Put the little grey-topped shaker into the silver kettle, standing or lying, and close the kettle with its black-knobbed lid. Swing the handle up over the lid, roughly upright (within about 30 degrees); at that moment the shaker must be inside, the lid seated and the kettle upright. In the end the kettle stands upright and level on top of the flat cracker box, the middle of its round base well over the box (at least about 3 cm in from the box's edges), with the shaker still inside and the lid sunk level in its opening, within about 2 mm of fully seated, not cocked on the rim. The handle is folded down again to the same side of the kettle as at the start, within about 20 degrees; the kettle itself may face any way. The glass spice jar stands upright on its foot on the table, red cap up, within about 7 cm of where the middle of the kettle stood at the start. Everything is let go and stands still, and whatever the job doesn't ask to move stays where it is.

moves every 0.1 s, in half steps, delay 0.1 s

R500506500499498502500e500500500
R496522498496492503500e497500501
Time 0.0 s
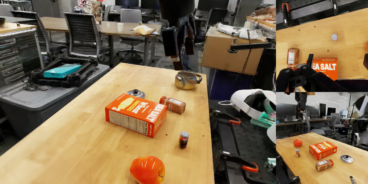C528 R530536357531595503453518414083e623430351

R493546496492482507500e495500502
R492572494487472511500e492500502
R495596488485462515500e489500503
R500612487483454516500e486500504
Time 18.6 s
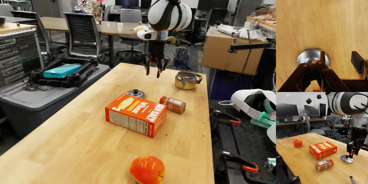C528 R516583448497600500591503458047e585446384

R449512477500490491500
R460510481500492491505
R467510485500494491505
R469508486500494491500
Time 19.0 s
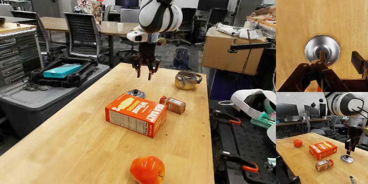C528 R507584444497600499593503464052e581448384

R472506485502494492500
R477506488502496492500
R483506489502496492500
R487506491500498491500
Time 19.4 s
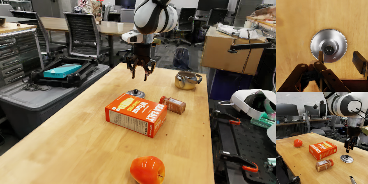C528 R502585442496600500595503468052e579450384

R489506492501498489500
R490504493501498489500
R490504493502498492500
R495504493502500492500
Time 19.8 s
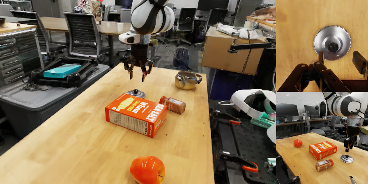C528 R499585441497600499595503470052e578451384

R500504496502502492500
R504502497502502492500
R505502498502502492500
R507502499502502492500
R507502499502502492500
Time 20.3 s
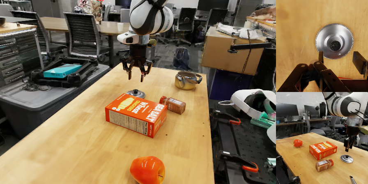C528 R499585440497600499596503471052e577451384

R505502498502502492500
R503502499501502494500
hold
R503500504
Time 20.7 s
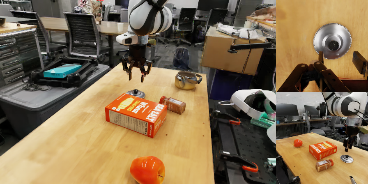C528 R499586439500600500595500470052e577451384

R502500505
R503500504
hold
hold
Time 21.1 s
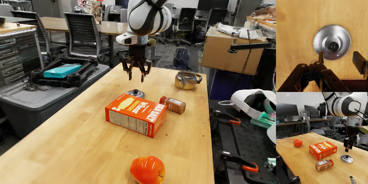C528 R499586440501600500595499470052e576452384

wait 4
R499528497
R499556497
R496578498
R491588500
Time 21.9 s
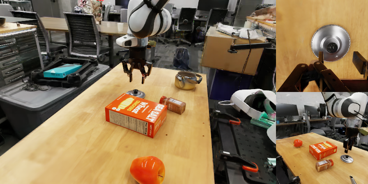C528 R501591440503600499595497470052e574454385

R487572502
R483552502501500507500
R481528501501500507500
R481514501501502507500
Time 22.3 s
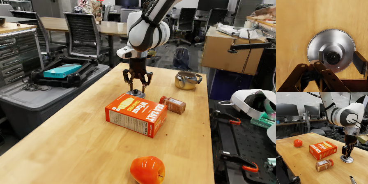C528 R501600440504600500595496470052e571458387

R484504500501502507491
R484502500501502507491
R487502500501502507493
R487502500499502506500
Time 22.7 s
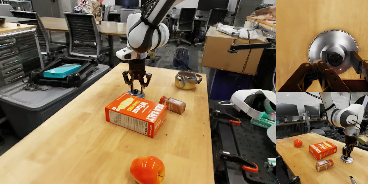C528 R501601440504600500595497470042e570459387

R488502498499502506500
R489502499499502506500
R492502498
hold
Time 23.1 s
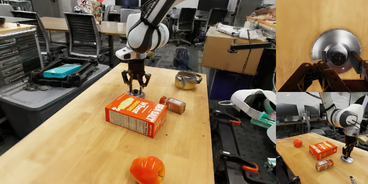C528 R499601440501600501595499470042e570459387

hold
hold
R503500499500498500491
R503500499500498500491
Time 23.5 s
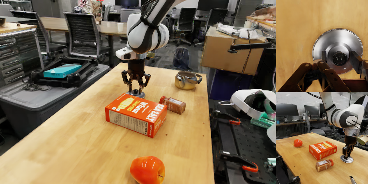C528 R499601440500600500595500469040e570459388

R503500499500498500494
R504500497
R504500497
R504500497
R504500497
R504500497
R504500497
R504500497
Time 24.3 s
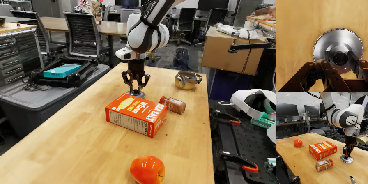C528 R499601440500600500595500469033e570459388

R504500497500500500466
R504500497500500500466
R504500497500500500469
R504502497498500499475
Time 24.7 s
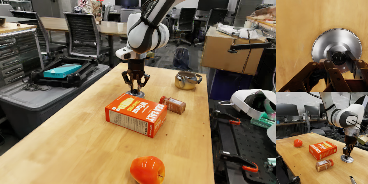C528 R498601440500600500595500470025e570459388

R504502497498500499475
R504502497498500499475
R504502497
R504502497
R504502497
R504502497
R504488497
R504472497
R507436499
R508398502
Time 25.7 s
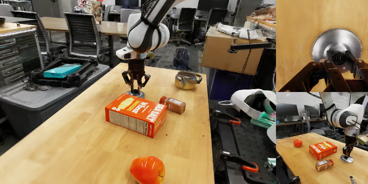C528 R499600440500600500595500470025e572457387

R531366514498508499490
R555350525499512497490
R580376533500518496490
R594408536498520495490
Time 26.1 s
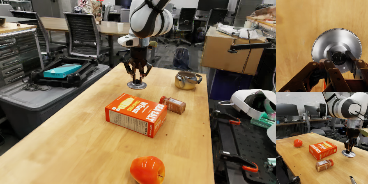C528 R503583443500600499594500466025e579450385

R598438536498522495490
R573462525498518495490
R570472526498518495490
R572474527498520495490
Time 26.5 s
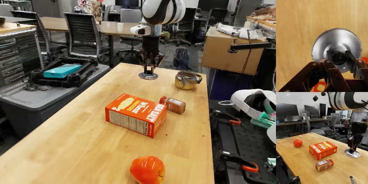C528 R516578448501600498591498459025e587445384

R582474533498524495490
R565472528499520497490
R566470529499522497490
R569470528499524497490
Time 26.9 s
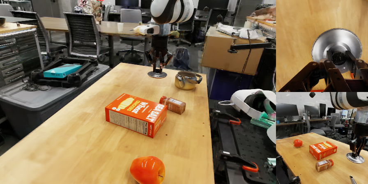C528 R527577452502600497588497452025e590443384

R580470533497526496490
R563472527497522496490
R565470528497522496490
R566470529497524496490
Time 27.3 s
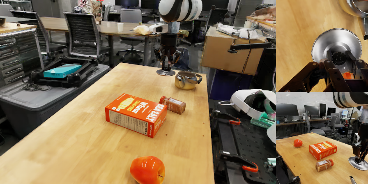C528 R537576457503600496583495445025e594441385

R577470534497526496490
R560472527499522497490
R565472528498522499490
R566474529496524498490
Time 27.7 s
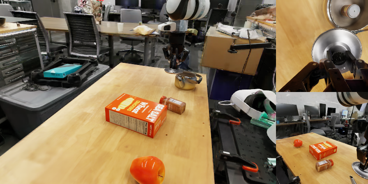C528 R548575462504600495578494438025e598440385

R572474531497524496490
R560476527497522496490
R549484524499518497490
R538492518499516497490
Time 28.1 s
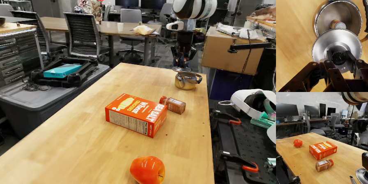C528 R558575466504600493572492431025e600439386

R533496515498514499490
R527498517498514499490
R522498518501512498490
R518500521501510498490
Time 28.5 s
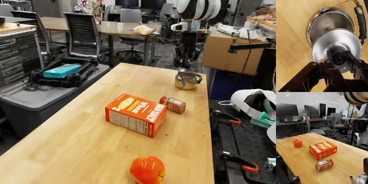C528 R563576467504600492569491428025e601439387

R514500521501508498490
R513502523501508498490
R515502524501508498490
R512502524503508499490
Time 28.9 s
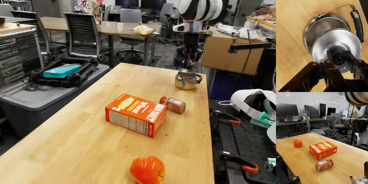C528 R565577467504599491567490427025e601440388

R508498523503506499490
R502496522
R499494520
R499494520
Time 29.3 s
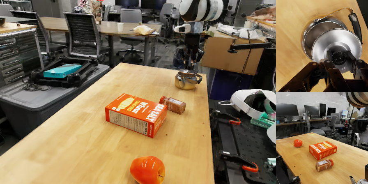C528 R567578468505599491566490426025e601440388

R497494519
R497494519
R497494519
R496494516
R496496512
R494500506
